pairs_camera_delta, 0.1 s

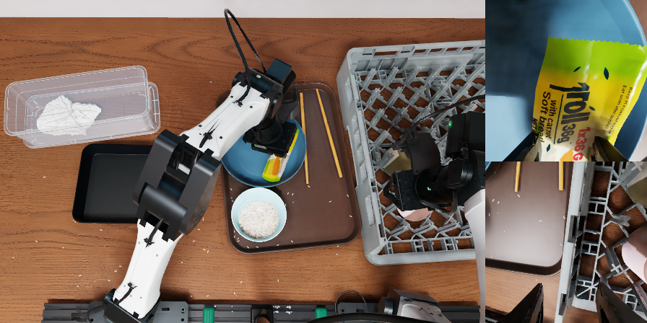R 288 55 758, -21 13 97, 97 -11 23, 33. L 83 -21 919, 31 46 83, 86 23 -45, 29. Camera 914, 0 -34 -94

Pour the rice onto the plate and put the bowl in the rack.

R: position x=+0 y=+0 z=+0 grip=-1 | L: position x=-23 y=-47 z=-89 rotation rx=+5.8 ry=+3.8 rz=-0.7 grip=-29
